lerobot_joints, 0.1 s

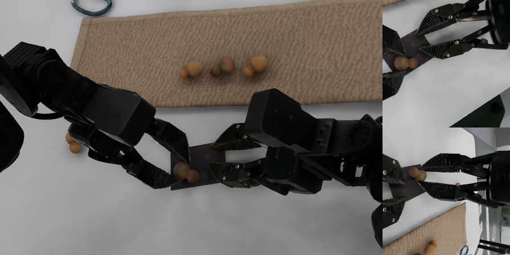R joints -19 -23 46 -80 -10 3 43, 396 89 10, 13 90 -41, 99 -14 0, 20. L joints -45 49 -68 -106 -10 26 -72, 374 140 22, -12 -28 -95, -92 39 1, 23. Camera 149 -211 710, 35 41 -84, 14 -91 -39
{"right_j1.pos": -19.4, "right_j2.pos": -23.0, "right_j3.pos": 46.1, "right_j4.pos": -80.3, "right_j5.pos": -10.4, "right_j6.pos": 2.5, "right_j7.pos": 42.7, "right_grip.pos": 21, "left_j1.pos": -45.4, "left_j2.pos": 49.3, "left_j3.pos": -67.7, "left_j4.pos": -106.0, "left_j5.pos": -10.4, "left_j6.pos": 25.7, "left_j7.pos": -71.6, "left_grip.pos": 24}

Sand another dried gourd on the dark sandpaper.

{"right_j1.pos": -19.2, "right_j2.pos": -23.2, "right_j3.pos": 46.4, "right_j4.pos": -79.9, "right_j5.pos": -10.2, "right_j6.pos": 3.0, "right_j7.pos": 42.7, "right_grip.pos": 20, "left_j1.pos": -46.6, "left_j2.pos": 48.5, "left_j3.pos": -67.2, "left_j4.pos": -103.5, "left_j5.pos": -9.9, "left_j6.pos": 24.0, "left_j7.pos": -72.3, "left_grip.pos": 0}
